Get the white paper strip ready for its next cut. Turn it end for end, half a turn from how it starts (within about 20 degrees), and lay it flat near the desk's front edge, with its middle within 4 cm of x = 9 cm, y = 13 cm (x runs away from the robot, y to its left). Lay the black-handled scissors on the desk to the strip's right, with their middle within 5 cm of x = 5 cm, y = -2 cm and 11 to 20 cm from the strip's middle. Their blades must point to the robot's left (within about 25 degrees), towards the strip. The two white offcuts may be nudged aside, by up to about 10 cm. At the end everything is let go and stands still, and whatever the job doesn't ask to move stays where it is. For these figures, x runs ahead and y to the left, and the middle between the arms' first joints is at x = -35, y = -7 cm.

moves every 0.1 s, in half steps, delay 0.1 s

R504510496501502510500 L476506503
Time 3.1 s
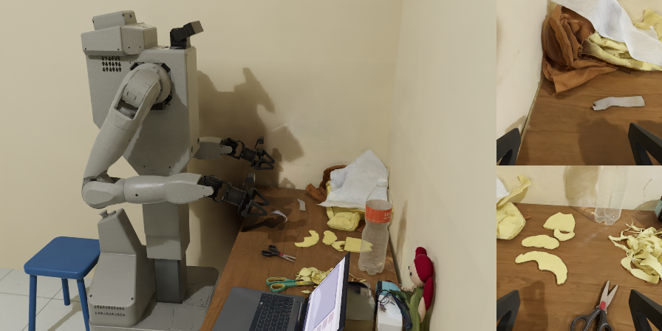C519 R513674631593534488488498401089e356665656 L526675752593536488488498401089e366664766

R507522489502506520500 L453514508
R512528482505510528495 L436524508
R516532480506510532495 L434528508
R518536480508512533494e566524492 L436524508e438460521
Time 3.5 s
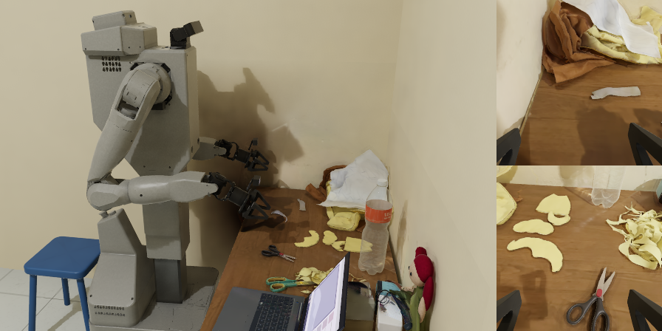C519 R514679628584552485484498401085e363668655 L517678753593535487487498401089e357659767

R520538480510512535500e572524492 L436518508e440458523
R519538478510510535495 L437520511
R521536477510512533500 L437522510
R516552468509518539494e565486265 L436522508
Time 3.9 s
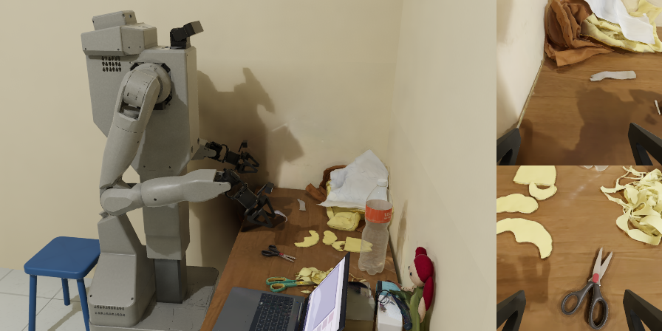C519 R518684626574565483477501403079e374671651 L507680754593535488487498401089e348652770

R517574454510528547500e586488305 L436520508
R518580451509536543494e590498375 L443518509
R520574449506538536500e585504438 L451516508
R517566456503538528500e571510488 L461514507
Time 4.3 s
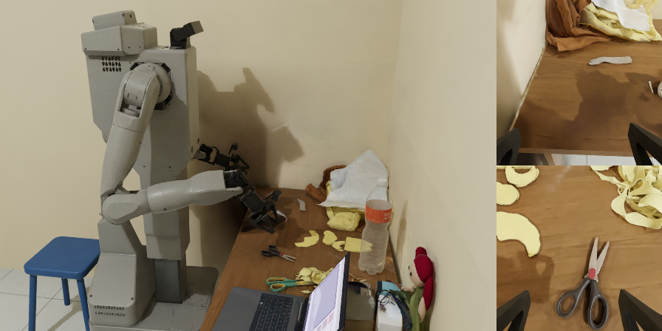C519 R520693620559578477462501407071e381671633 L494684756593536488488498401089e338643771

R513540474502524514500e543508509 L476508505
R514520498504512502500 L480506504
R506514501504512500500 L482504502
R504518498502514500500 L482506502e487484510
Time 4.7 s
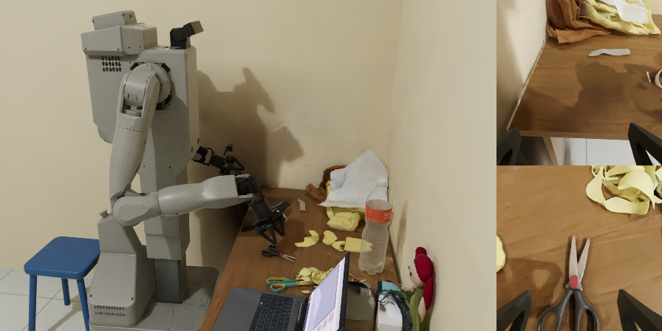C519 R523699616550581470450499413071e389672632 L490685756593535488488498401089e334639771

R505516495502512500500 L480508504e487484510
R504514496502510500500 L482508504
R503514494500512500500e512508549 L482508502
R504514496500512500500e515508559 L482506502
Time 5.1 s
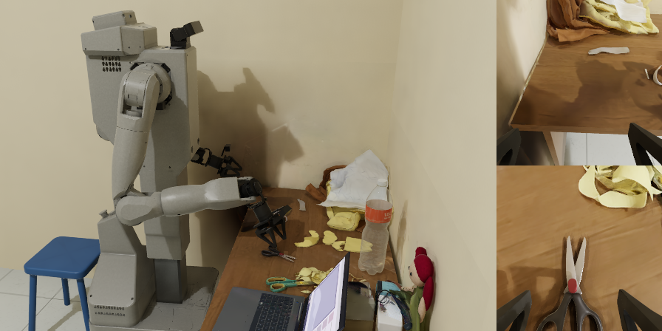C519 R524701615548581466444499417071e390673636 L487686757593535488488498401089e332637772

R503514508504508502500 L488506503
R502510514 L494504503
R501506506 L498502502
R498504504
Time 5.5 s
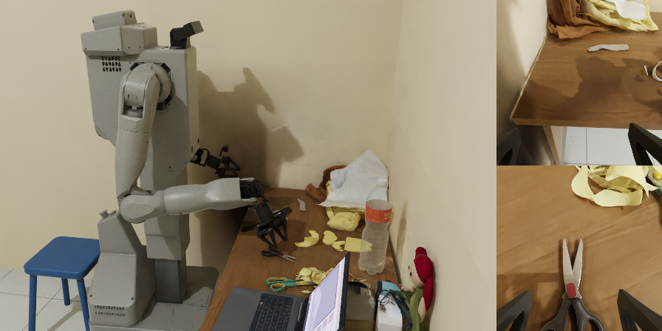C519 R524702615547581465440499420071e392674643 L485686757593536488488498401089e331635772

R498504502
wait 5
R502506500
R504512502
R504512502
R506510501e505502522
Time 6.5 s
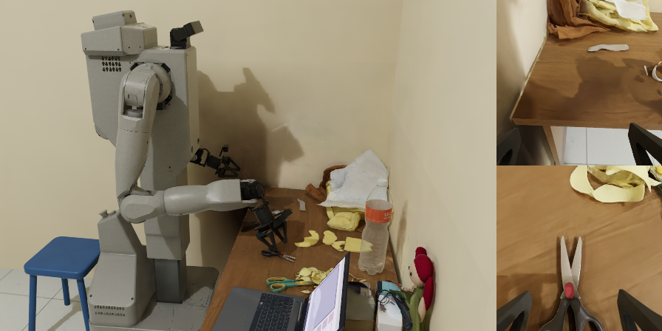C519 R524704615546582465440499420071e393674644 L485686757593536488488498401089e331635772

R508510501e505502528
R505512507
R505512509
R502512504
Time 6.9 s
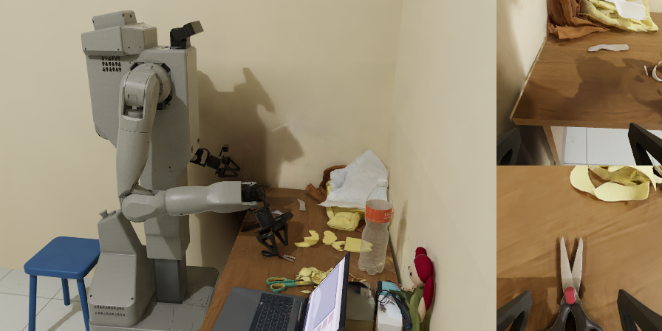C519 R525707615546582465440499420071e393675647 L485686757593536488488498401089e331635772

R502510500e500500518
R502510500e500500520
R500514504
R503514508
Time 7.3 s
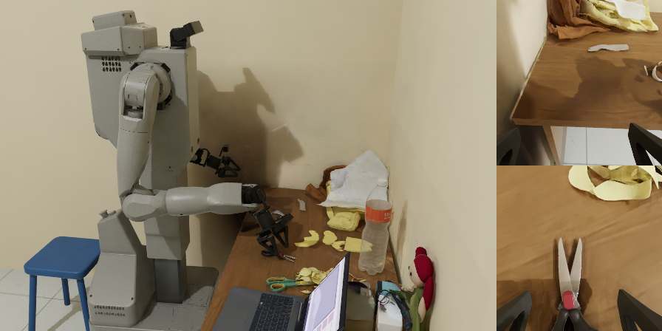C519 R525708614546581464440499420071e394675648 L485686757593536488488498401089e331635772

R500512502
R502512502
R502512500e499500512
R500512502e500500514
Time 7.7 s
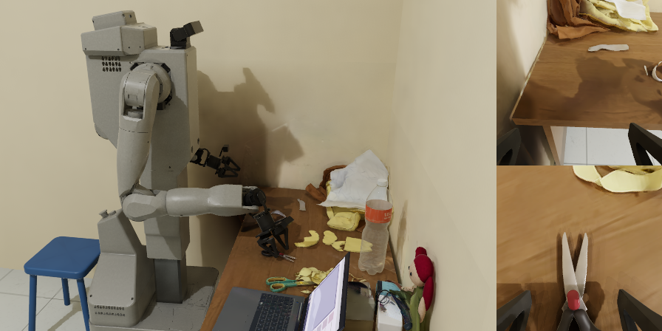C519 R526711615546582465441499420071e394675649 L485686757593536488488498401089e331635772

R500514502
R500512504
R500514502
R500516502
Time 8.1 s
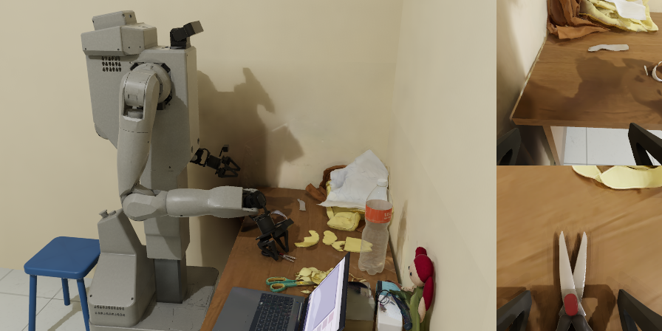C519 R526713614546581465440499420071e394675650 L485686757593536488488498401089e331635772

R500518504
R500500500
R500500500500500500500
hold
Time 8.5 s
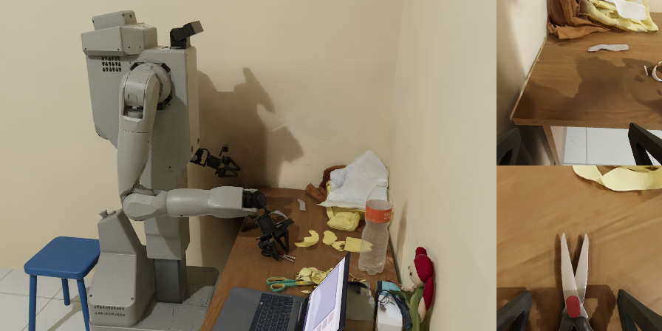C519 R526713614547581464440499420070e394675650 L485686757593536488488498401089e331635772

hold
R500502500500500500460
R500502500500500500460
R498502498498500500460
R498502496498500500464
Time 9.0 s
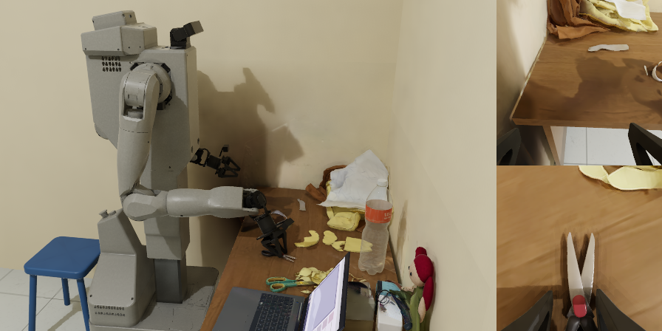C519 R527713615548581465440500420020e394675650 L485686757593536488488498401089e331635772

R498502498500500500479
R498502500500500500483
R498502502500500500483
R498502500500500500483
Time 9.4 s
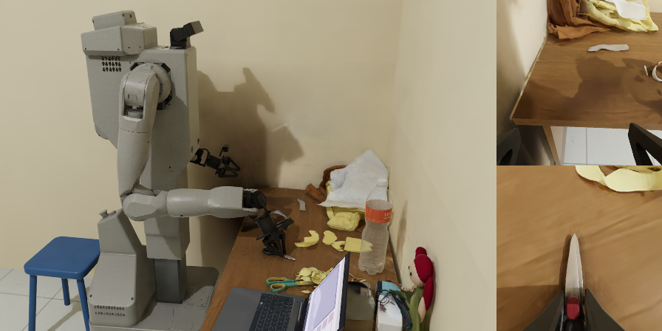C519 R527713615548581465440500420017e394675650 L485686757593536488488498401089e331635772

R498488500
R498474500
R500458502
R506442501
R509456505
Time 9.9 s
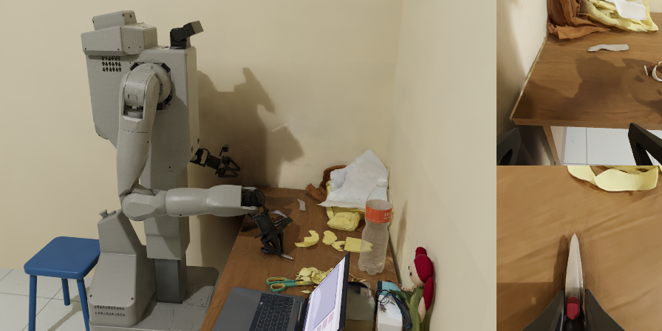C519 R524710614545581464440498420017e393675650 L485686757593536488488498401089e331635772

R511476507e512500517
R508488503e510500513
R506492503
R506492503
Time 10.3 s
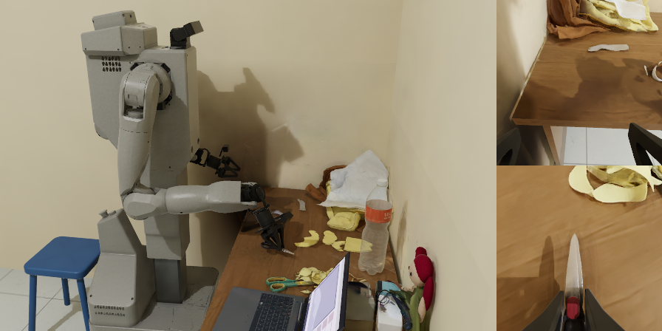C519 R525706614546581464440498420017e394675652 L485686757593536488488498401089e331635772

R508492503
R506492501
R504494502
hold
hold
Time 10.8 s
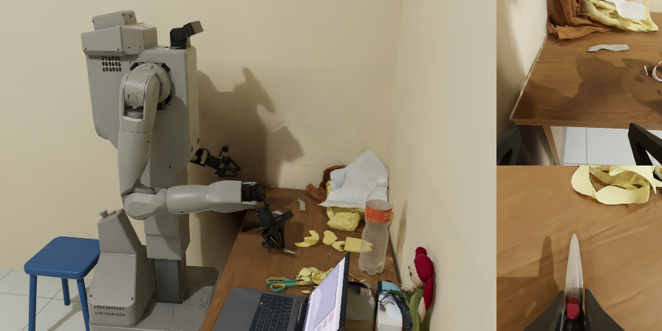C519 R525706614547581464440499420017e394675652 L485686757593536488488498401089e331635772

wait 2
R498500514500490500490
R495500529500482500490
R491498545500470500490
R486502548498464502490
R484502548496462502490
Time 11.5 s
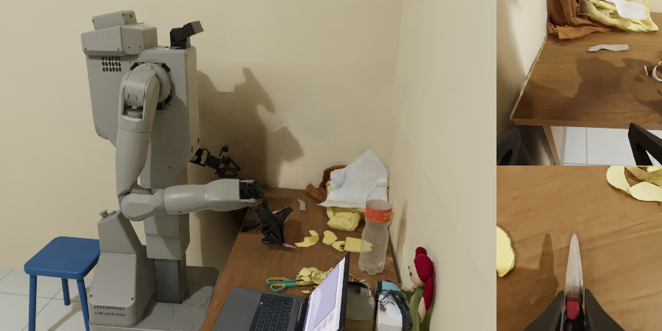C519 R526705623552581474454501411017e391674647 L485686757593536488488498401089e331635772

R484500548496464500490
R486500548496464500490
R486500548496462500490e488474379
R485500546498462500490e499468369
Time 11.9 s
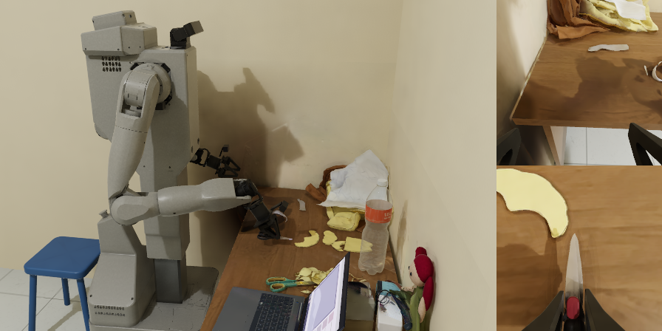C519 R523706636557581488478501402017e385672632 L485686757593536488488498401089e331635772

R488498548496458498490e509462368
R492494553496456498490e521456371
R491494557498454498490e533452373
R491494557498454498490e542448380
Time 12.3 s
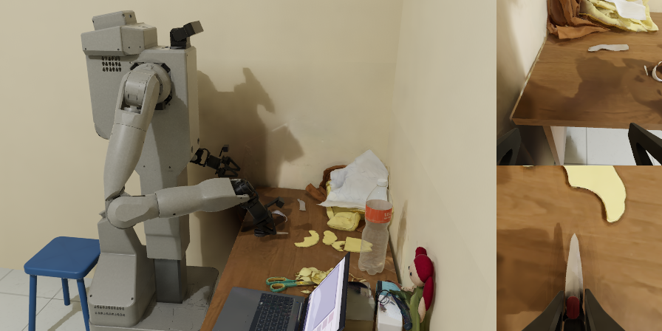C519 R520707647557582503503501400017e387666612 L485686757593536488488498401089e331635772

R492494553496454498490e551446389
R494492551496456496490e559448400
R499490546498460496490
R503488540498462496490
